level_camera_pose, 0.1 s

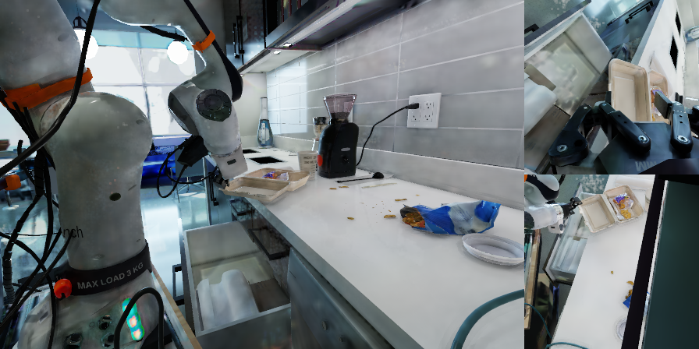R -106 175 791, -4 60 80, 40 -73 56, 62. Camera 269, -1 22 98, 100 4 0
R473544448496560580540427556062

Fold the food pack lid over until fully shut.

R474545448496560580540428556062
